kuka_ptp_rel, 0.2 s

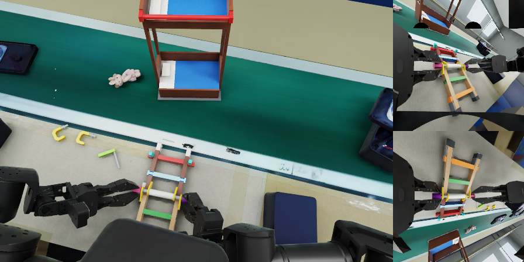R joints -48 -48 99 -153 -24 70 -20, 240 15 38, 44 53 -73, 84 4 54, 20. L joints -18 100 -78 -130 -5 -13 13, 228 186 42, 47 -69 -55, -79 -5 -61, 22. Camera 126 -43 881, 38 10 -92, 25 -97 0

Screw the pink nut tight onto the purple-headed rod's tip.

R: PTP_REL {A1 -0.28, A2 -0.01, A3 -0.58, A4 0.12, A5 -0.55, A6 -0.08, A7 0.73}
R: GRIP(11.3)
L: GRIP(0.0)
